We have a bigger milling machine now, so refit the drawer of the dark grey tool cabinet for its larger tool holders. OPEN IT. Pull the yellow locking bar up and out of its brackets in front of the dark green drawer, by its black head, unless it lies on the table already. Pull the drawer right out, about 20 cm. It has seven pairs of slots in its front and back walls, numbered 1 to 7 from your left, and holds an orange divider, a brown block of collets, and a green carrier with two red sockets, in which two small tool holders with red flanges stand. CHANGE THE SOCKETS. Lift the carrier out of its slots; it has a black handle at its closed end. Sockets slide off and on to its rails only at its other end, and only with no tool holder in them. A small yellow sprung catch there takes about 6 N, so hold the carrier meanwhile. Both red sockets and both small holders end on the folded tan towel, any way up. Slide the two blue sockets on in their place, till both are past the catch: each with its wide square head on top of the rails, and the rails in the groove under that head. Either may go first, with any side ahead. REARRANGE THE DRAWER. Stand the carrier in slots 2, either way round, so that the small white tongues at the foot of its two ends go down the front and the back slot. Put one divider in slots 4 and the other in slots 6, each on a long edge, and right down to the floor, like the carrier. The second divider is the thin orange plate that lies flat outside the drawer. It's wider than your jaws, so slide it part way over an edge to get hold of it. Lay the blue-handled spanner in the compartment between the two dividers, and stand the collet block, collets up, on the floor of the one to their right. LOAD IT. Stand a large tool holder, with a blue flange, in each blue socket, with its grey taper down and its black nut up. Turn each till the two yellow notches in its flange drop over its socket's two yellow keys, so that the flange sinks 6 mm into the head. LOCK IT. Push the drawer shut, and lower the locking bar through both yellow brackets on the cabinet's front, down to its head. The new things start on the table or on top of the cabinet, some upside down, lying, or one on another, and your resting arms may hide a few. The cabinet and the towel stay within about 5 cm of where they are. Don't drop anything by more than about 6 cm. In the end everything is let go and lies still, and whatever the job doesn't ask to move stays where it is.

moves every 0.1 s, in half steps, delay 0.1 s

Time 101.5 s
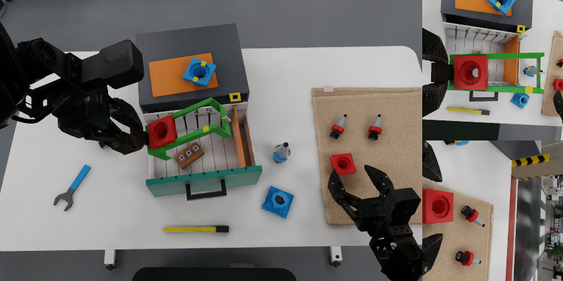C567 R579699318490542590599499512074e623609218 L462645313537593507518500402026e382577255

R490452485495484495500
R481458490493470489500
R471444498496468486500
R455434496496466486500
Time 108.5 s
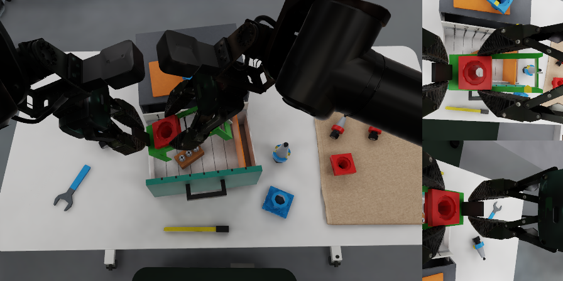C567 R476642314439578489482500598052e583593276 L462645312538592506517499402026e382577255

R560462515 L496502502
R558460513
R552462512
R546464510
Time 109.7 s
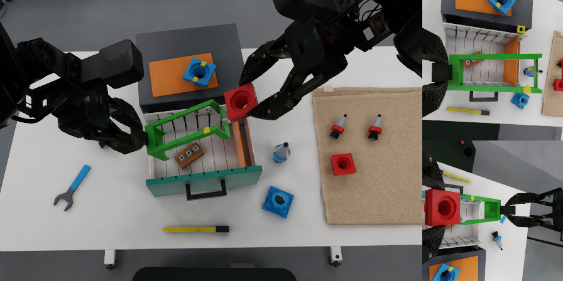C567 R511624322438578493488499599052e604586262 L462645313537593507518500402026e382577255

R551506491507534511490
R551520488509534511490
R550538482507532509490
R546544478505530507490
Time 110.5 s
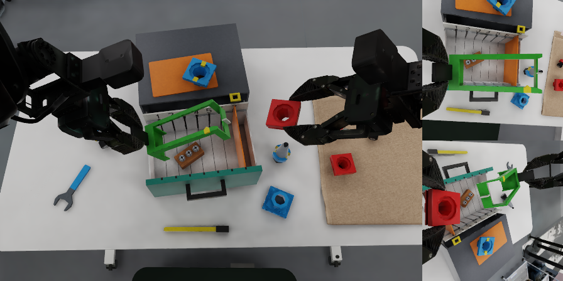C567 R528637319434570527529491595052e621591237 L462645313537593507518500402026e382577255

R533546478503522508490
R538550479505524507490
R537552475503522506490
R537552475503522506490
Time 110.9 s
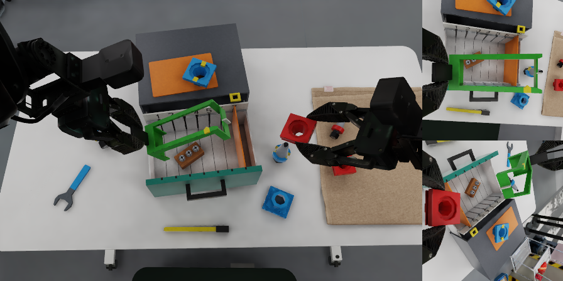C567 R537647315437566541546489588052e626588222 L462645313537593507518500402026e382577255

R537552477505524507490
R539554477503524508490
R539554477503522508490
R541552477503524508490
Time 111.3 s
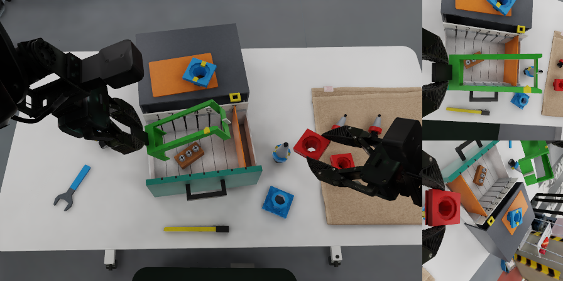C567 R545657312442561554562489578052e628584211 L462645313537593507518500402026e382577255

R541550477503524508490
R539548477503524508490
R544550478503526508490
R544548480503524506490
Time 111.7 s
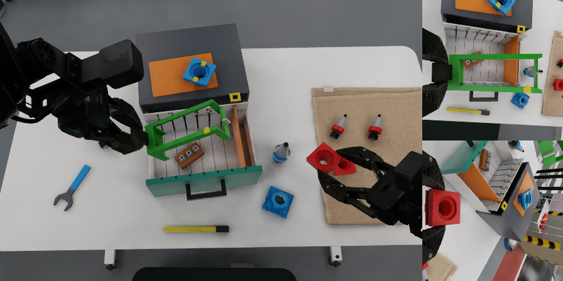C567 R554667308451556566575490565052e628582206 L462645313537593507518500402026e382577255

R544548480503524508490e501502506
R546548482505526507490e501508510
R542548483503522506490
R538546485505524507490
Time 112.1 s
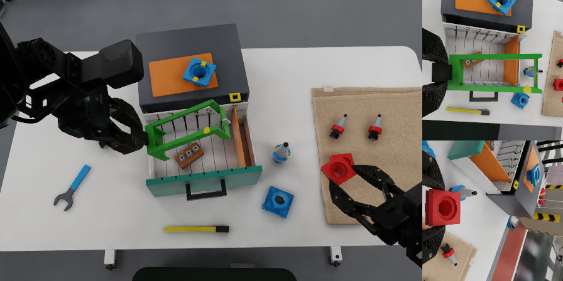C567 R564677305461552576586491550052e628583207 L462645313537593507518500402026e382577255

R545548486507530509490
R532544484503522508490
R530546486503524508490
R533546492507530507490
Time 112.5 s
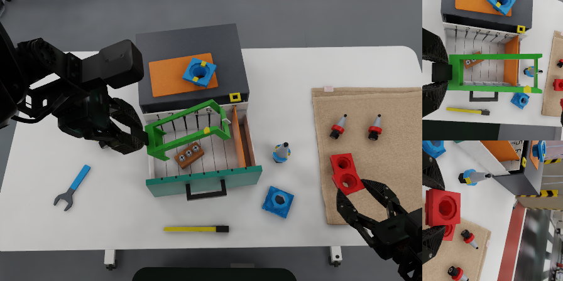C567 R572686302474547584594494532052e627590209 L462645313537593507518500402026e382577255

R521540487503520506490
R513534494503518506490
R512532502507522507490
R504538498505520507490
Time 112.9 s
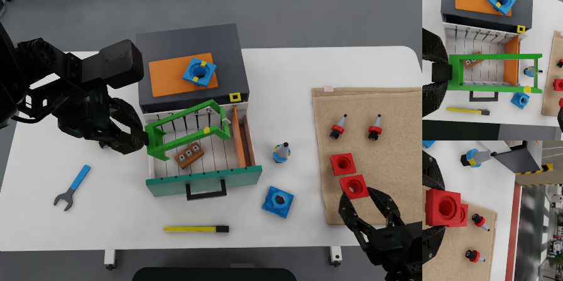C567 R577695300489543589599498513052e626600213 L462645313537593507518500402026e382577255

R504522499502512504490
R501514504
R499514506
R499516506
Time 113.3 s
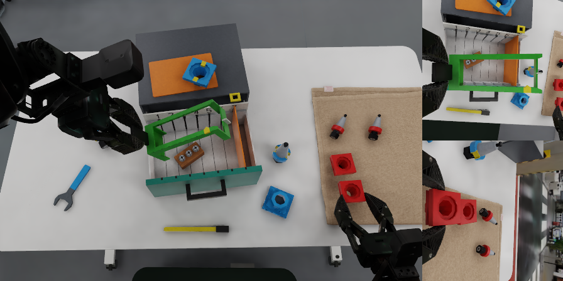C567 R578699300493543590600499508052e624606215 L462645313537593507518500402026e382577255

R499506504
R501504504
R499508506
R499510506
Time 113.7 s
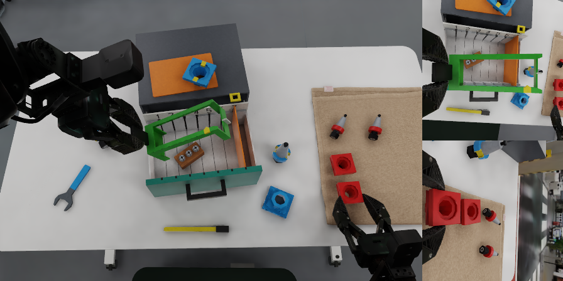C567 R578702300493543590600499508052e624609216 L462645313537593507518500402026e382577255

R499510504
R499506504
R499500504
R499494506
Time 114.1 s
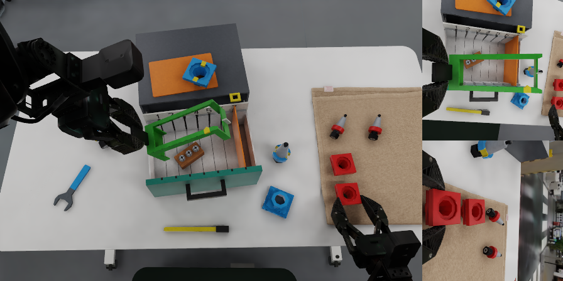C567 R578705299493543590600499508052e623611216 L462645313537593507518500402026e382577255

R499494506
R499494506
R499494506
R499496504
R499496504
R501498504
hold
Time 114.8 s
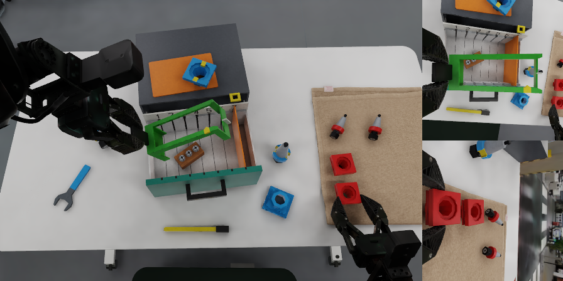C567 R578704300493543590600500508052e623611216 L462645313537593507518500402026e382577255

hold
hold
hold
R500500500500500500524
R500500500500500500524
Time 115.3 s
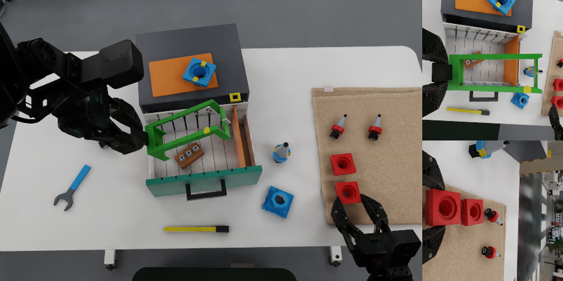C567 R578704300493542590600500508052e623611216 L462645313537593507518500402026e382577255

R500500500500500500522
R500500500500500500511
hold
hold
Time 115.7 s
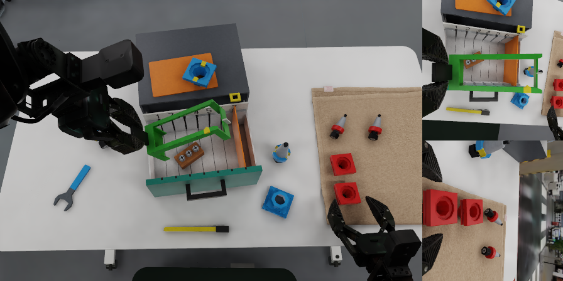C567 R578704300493542590600500508075e623610216 L462645313537593507518500402026e382577255

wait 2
R501478490
R502456482
R501448476
R499448476
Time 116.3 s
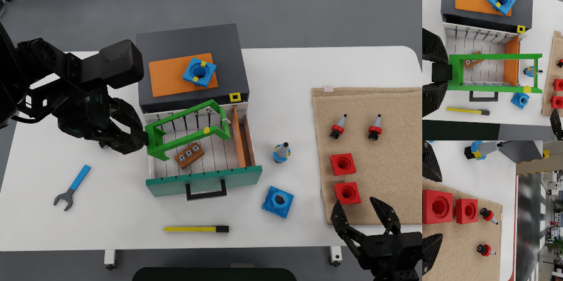C567 R578698298493542591600500508075e624607215 L462645313537593507518500402026e382577255

R476456485503512506500
R453464494507524509500
R423478496505522511507
R423488496503520508507
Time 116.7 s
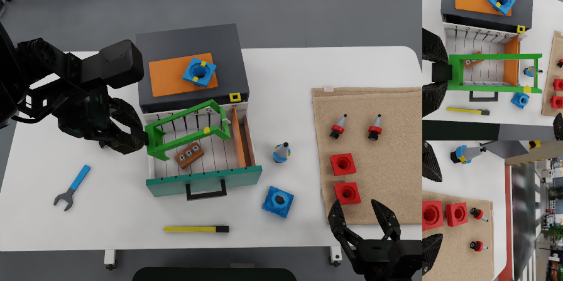C567 R573690296502539592600503497075e624607215 L462645313537593507518500402026e382577255

R427490497503518506506
R427502493499518506506
R426514491494518503500
R428516491494516503500e452578506
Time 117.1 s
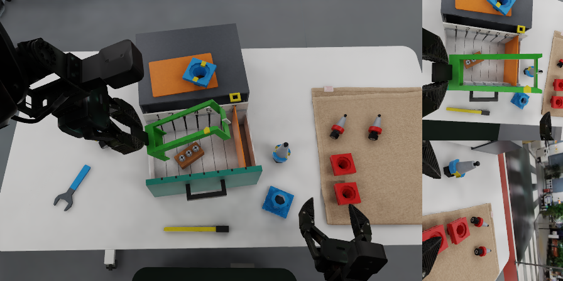C567 R559689295515539591598506482082e618621220 L462645313537593507518500402026e382577255

R433522492490516501500e449576496
R440534489486518500500
R443530493488516502500
R467522492492510501500
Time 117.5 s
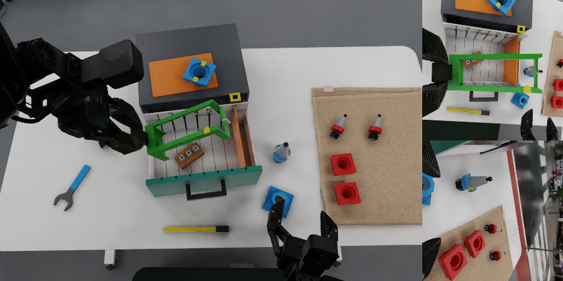C567 R544695294526546585595504469084e606637220 L462645313537593507518500402026e382577255

R479520491492508499500
R477520495492508497500
R475518495492508501500
R483516496494506501500
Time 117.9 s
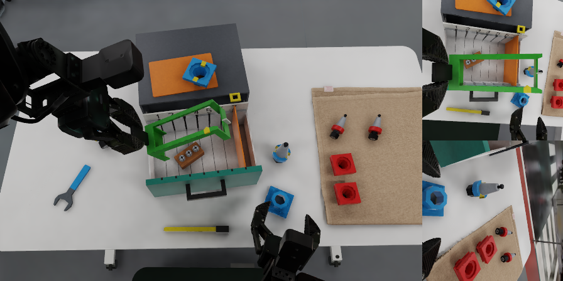C567 R539698293530550582593503465084e599645214 L462645313537593507518500402026e382577255

R485514496494504499500e470524470
R487512494496504499500e469522466
R491510495496506501500
R491512495496504499500
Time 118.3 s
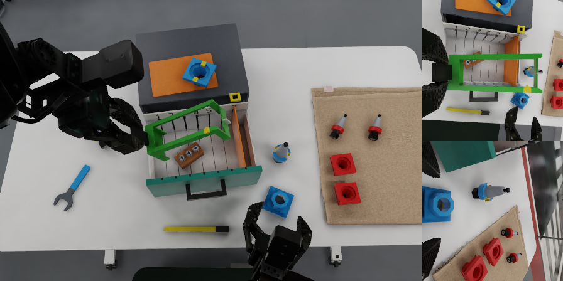C567 R536700293532552579592502461084e593650209 L462645313537593507518500402026e382577255

R490510497496502499500e472516471
R490508497496502499500e469516462
R497506494
hold
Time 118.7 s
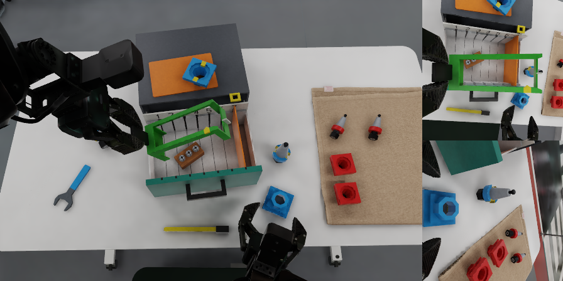C567 R534702292534554577592500460084e588652205 L462645313537593507518500402026e382577255

hold
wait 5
R503522506
R505538511
R509534507e478508469
